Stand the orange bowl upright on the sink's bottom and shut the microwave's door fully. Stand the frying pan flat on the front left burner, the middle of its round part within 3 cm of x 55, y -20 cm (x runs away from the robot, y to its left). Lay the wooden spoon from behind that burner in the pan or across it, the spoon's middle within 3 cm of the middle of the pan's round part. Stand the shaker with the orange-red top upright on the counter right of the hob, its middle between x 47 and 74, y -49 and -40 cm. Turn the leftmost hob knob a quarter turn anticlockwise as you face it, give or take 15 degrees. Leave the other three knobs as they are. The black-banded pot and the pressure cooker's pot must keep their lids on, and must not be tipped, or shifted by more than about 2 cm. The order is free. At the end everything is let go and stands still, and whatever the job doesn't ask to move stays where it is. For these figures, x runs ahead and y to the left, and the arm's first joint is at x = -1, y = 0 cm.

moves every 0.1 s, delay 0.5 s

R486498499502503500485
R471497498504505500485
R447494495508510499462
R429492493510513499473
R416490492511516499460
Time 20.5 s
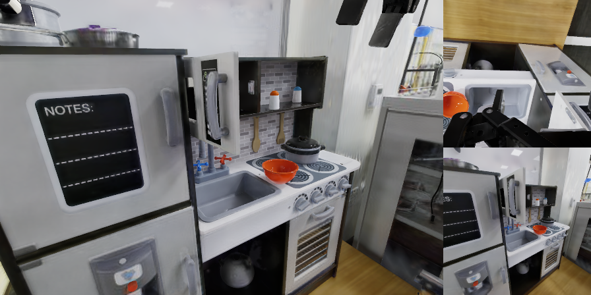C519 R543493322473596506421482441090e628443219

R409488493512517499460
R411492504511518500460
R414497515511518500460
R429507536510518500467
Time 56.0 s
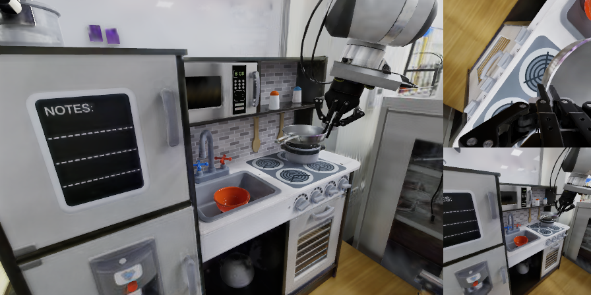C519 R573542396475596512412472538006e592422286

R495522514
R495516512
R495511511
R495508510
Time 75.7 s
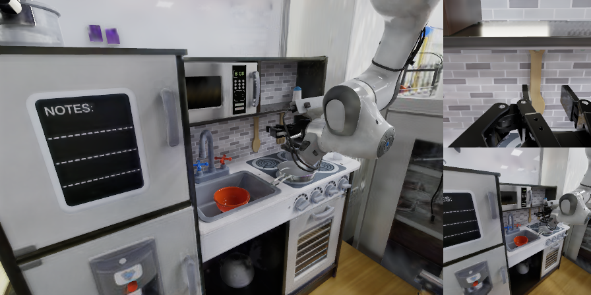C519 R546545437452510587588500548039e582438317

R493511523e504518516
R494511518e505515514
R497511515
R499512512
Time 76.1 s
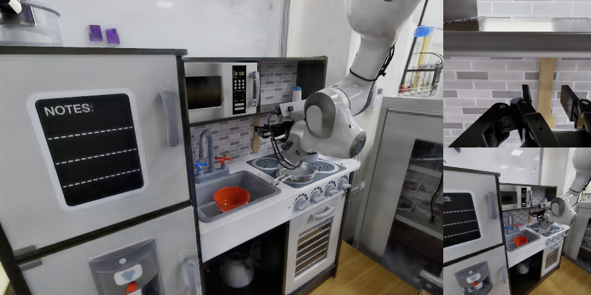C519 R538547449450507587587499550039e580446325

R499512511
R497512510
R497511509
R497510508
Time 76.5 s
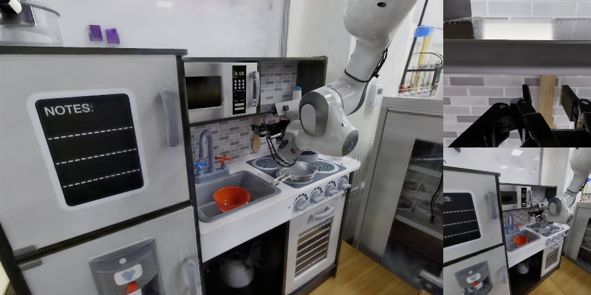C519 R536547453451507587587500549039e581448327

R499508506
R500504504
R501501502
hold
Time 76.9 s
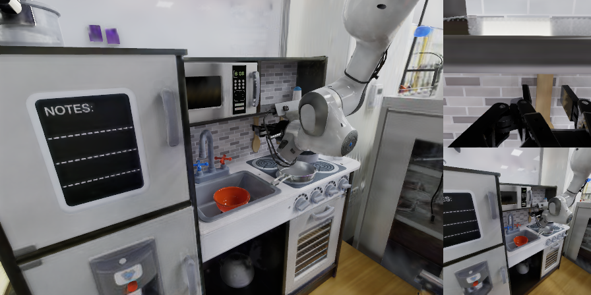C519 R537547454451507587587500549039e582449327

R501497499
R500498498
R500498498
R500498498
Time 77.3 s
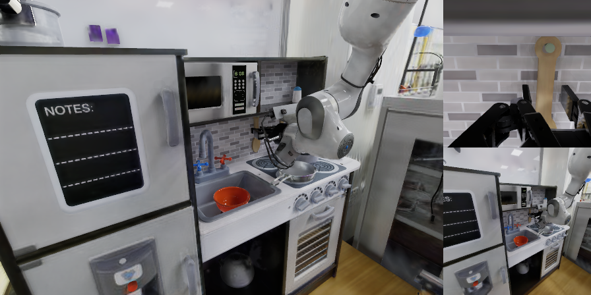C519 R536550455451507587587500549039e581452330

R500498498
R501498498
R501498498
R501498498
R500498498500500500491
R500499498500500500491
R500499498500500500464
R500500498500500500471
R500500498500500500474
R500500498500500500482
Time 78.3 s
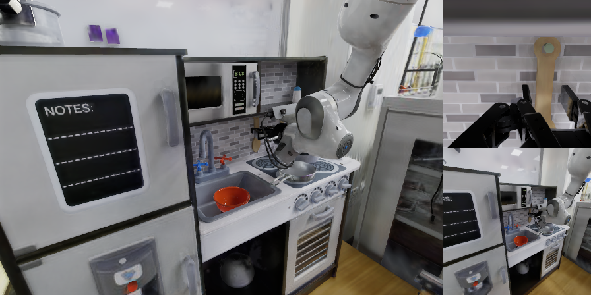C519 R536550456452507587587500549037e581452330

R499500498500500500483
R499500498500500500483
hold
hold
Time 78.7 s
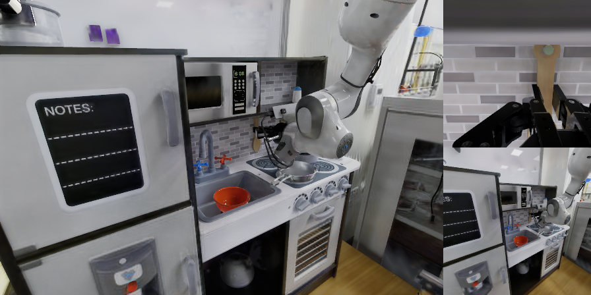C519 R536550456452507587587500548018e581452330

hold
hold
R500500499
R501499498
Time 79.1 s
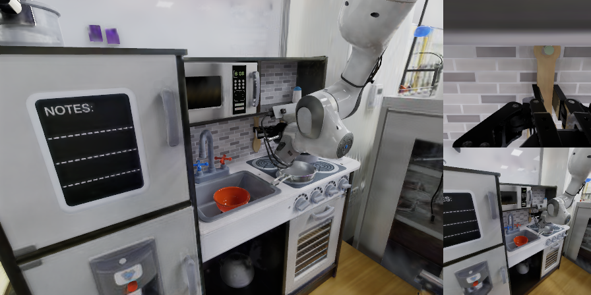C519 R536550456452507587588500548018e582451329

R502499495e509497499
R504498493e512495498
R507499490
R509499487
R510498483
R512498479
R509498483
R506497489e511494497
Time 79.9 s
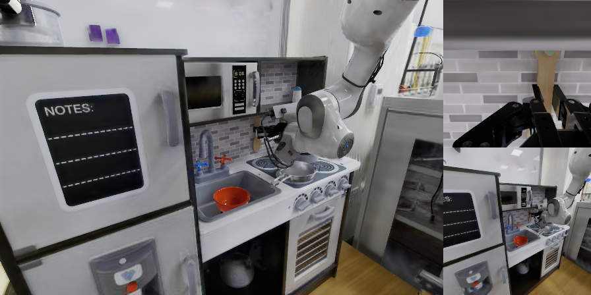C519 R536549455452507587588500548017e583451329

R503494495e510497499
R501493499
R501494501
R500494501
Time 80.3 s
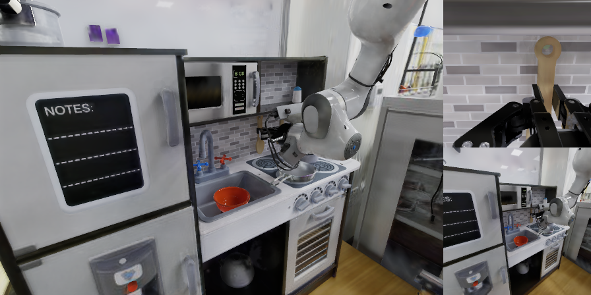C519 R539550450453509588588500547017e585448327

R500496501
R500498501
hold
hold
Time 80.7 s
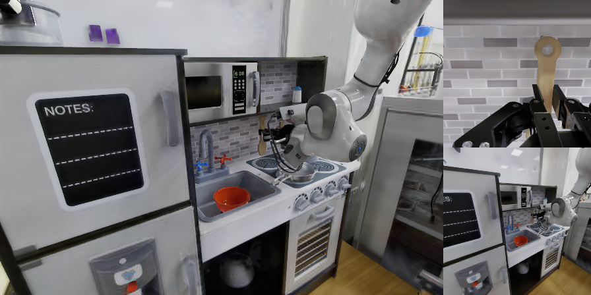C519 R540550448453509588588500547017e586447326

hold
hold
hold
hold
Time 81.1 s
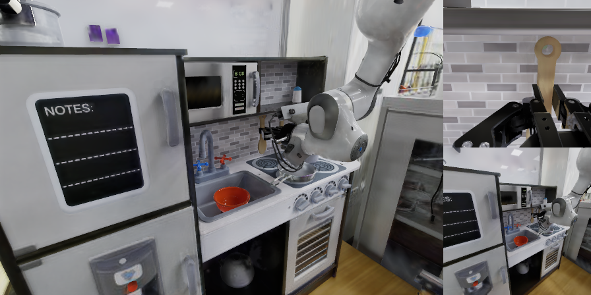C519 R540549448452507587588499548017e587447327

hold
R506501490498497497490
R512502479497495493490
R519501469495490486490
R525499462494488481490
R527495459493484474490
R526493457493481469490
R523491459493479465490
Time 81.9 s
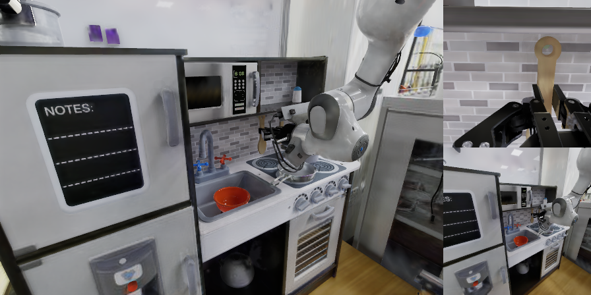C519 R540549448451507587587499549017e587447327

R521491461493478462490
R519493464494476460490
R516495466495475460490
R514499470495474461490
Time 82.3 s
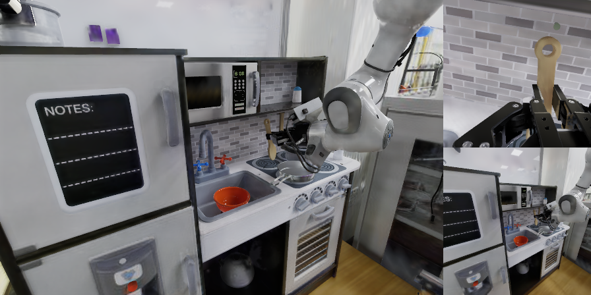C519 R545552437440523577576485563017e590441321

R512503473496473461490
R511506477497472462490
R510508481497471464490
R508510486498470465490
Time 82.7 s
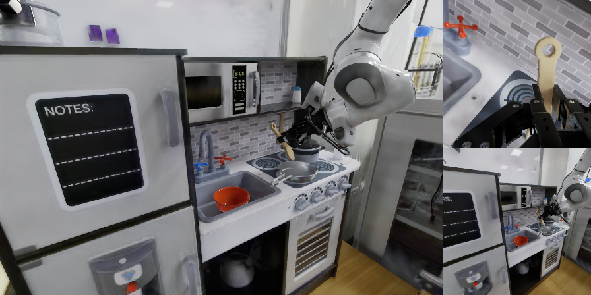C519 R551552425437553557546466582017e590433311

R507512490498469466490
R505512493498468468490
R502513495497468469490
R501513499497470472490
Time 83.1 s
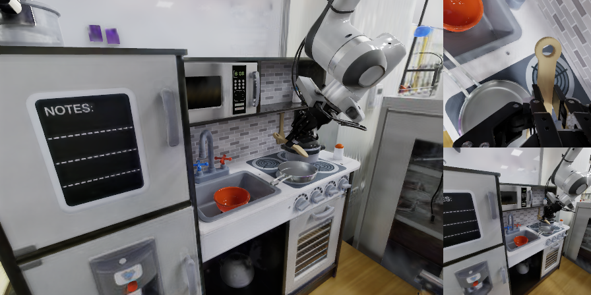C519 R554553417447576536507461592017e588430306

R500514504497472473490
R499516507497476477490
R498517509498480481490
R498520511499487487490
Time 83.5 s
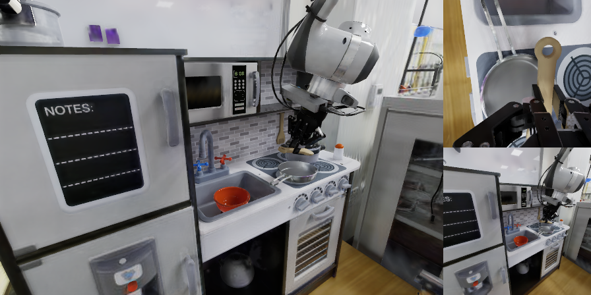C519 R557558410473595515456474586017e584430305

R498523512500493492490
R498520513500497496490
R497516515501498498490
R496508517502499499490
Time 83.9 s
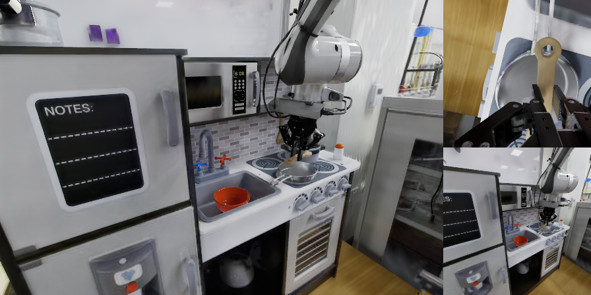C519 R558563406496600506428493569017e579432306

R495503517503499499490
R494499517503499499490
R494499516503499499490
R494499515503499499490
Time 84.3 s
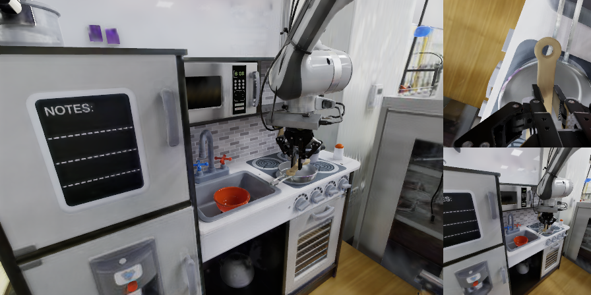C519 R559570404504600503423501563017e576434310

R494499515503499500490
R495499513
R497500509
R498500505
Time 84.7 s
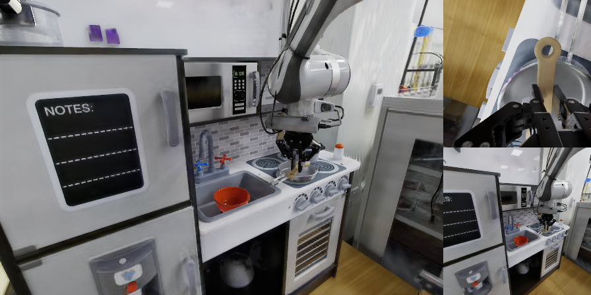C519 R559572405504600503423501563017e575436311

hold
hold
hold
R500499498
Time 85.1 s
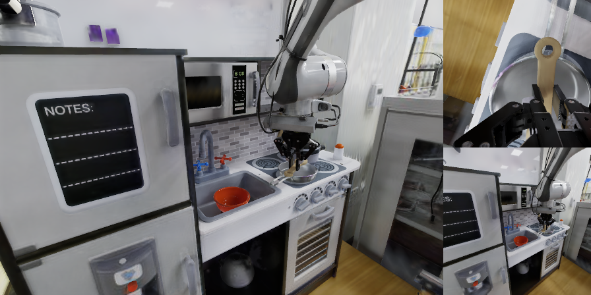C519 R558571408505600505422501563017e574436312

R500499498
R499499498
R499499498
R500499498
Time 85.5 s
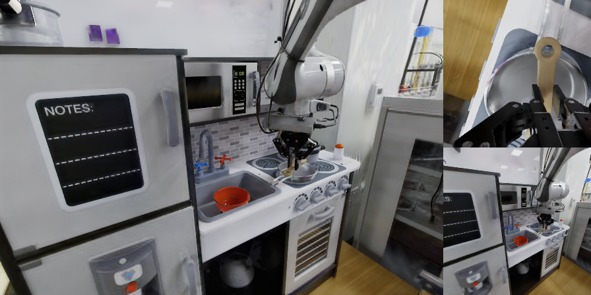C519 R558572409505600506422500563017e573437313

R500499498
R500499498
R500499498500499500519
R500499498500499500519
R500499498500500500519
R500499498500500500510
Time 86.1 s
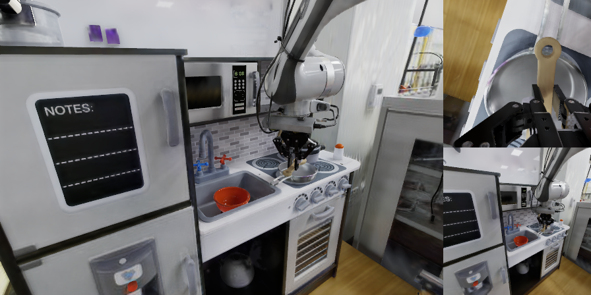C519 R558572409505600506422500563017e573437313

hold
hold
hold
hold
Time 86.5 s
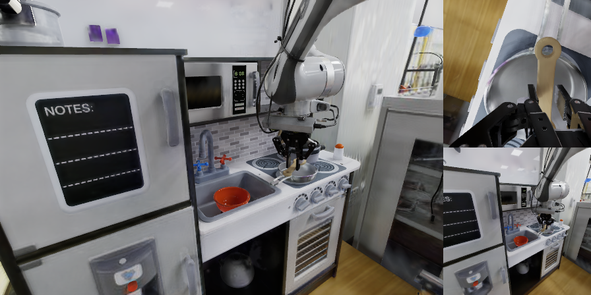C519 R557572409504600506422500563031e573437312

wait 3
R502488498
R503475496500502501500
R506470491498508504500
R509469485496514507500
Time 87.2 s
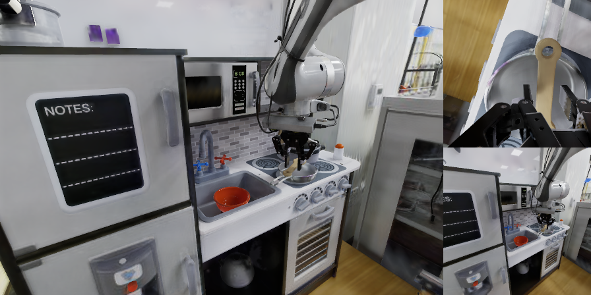C519 R557572409504600506422500563037e574437312

R511477479494523511500
R513486476493529514500
R514493474491536518500
R516496473490540520500
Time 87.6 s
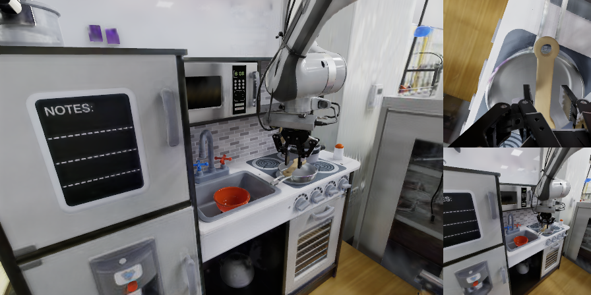C519 R557570409504600506422499563037e574436311

R515496473490543522500
R514494473489545524500
R512492474489546525500
R511491474489546525500
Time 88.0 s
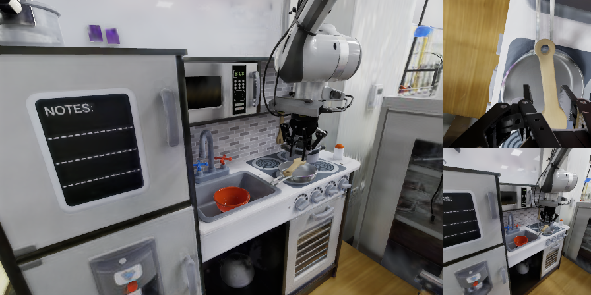C519 R559562405494600504434493575037e578431306

R510491474489546525500
R509490474489546525500
R509492476488546526500
R509493477488545527500
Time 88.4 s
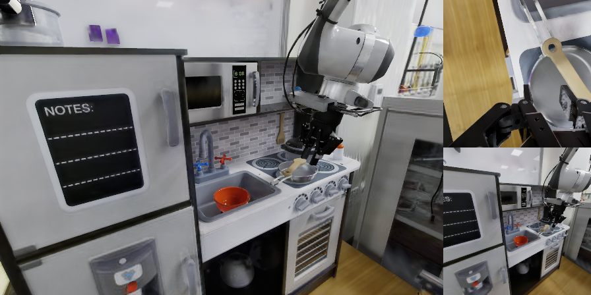C519 R565562398470595504479489597037e584428301

R508499479486543529500
R507503482485541532500
R505512487483538535500
R504519492482536537500
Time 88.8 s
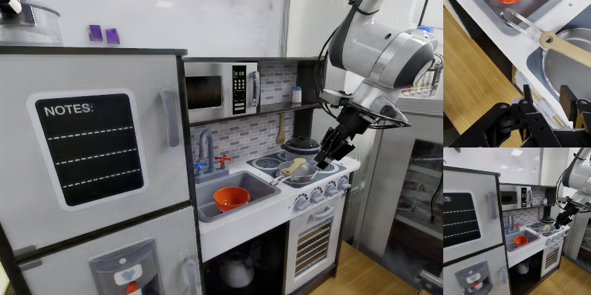C519 R569561390451586515527498596037e589425296

R502531499481532539500
R500541504480529541500
R499549508479526542500
R498555510479525542500
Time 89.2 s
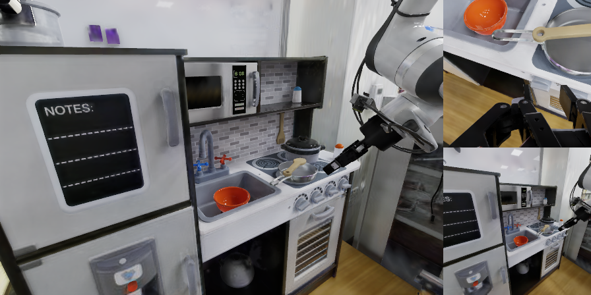C519 R571563383437572531562522575037e593424294

R498555513481522540500
R497554514482519538500
R494549516485515533500
R493544517487513530500
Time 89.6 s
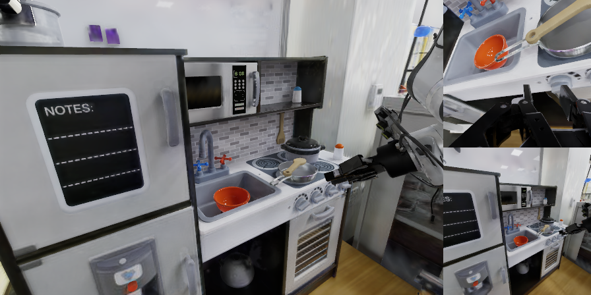C519 R570567379426552543568553551037e596427301

R486537522490509523500
R481531526492506518500
R480523527495503512500
R481515525497502509500
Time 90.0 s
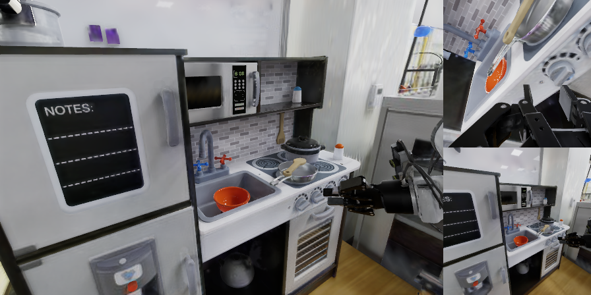C519 R569581378422528556547585523037e601445324

R485510522497501507500
R488508518497501505500
R492507514497500505500
R495507510497500504500
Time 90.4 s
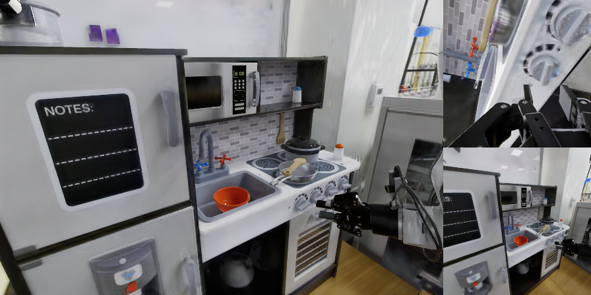C519 R566591381424518562532594512037e605459335

R496508508497500504500
R497508507496500503500
R497508507496500503500
R497508507496500503500
